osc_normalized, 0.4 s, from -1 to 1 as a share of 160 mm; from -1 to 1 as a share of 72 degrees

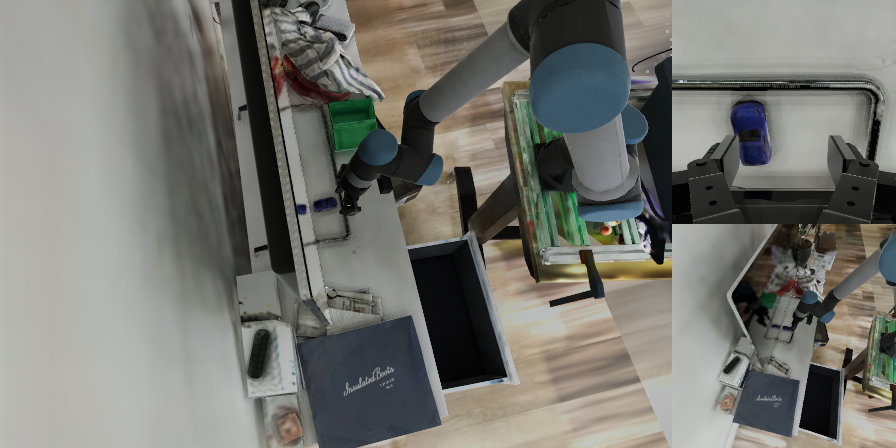R 592 62 575, 26 5 -96, -17 98 0, 54. Camera 621 479 1615, -1 -32 -95, -100 1 1

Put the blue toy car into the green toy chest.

[0.093, -0.071, -0.064, -0.001, -0.002, 0.000, -0.27]
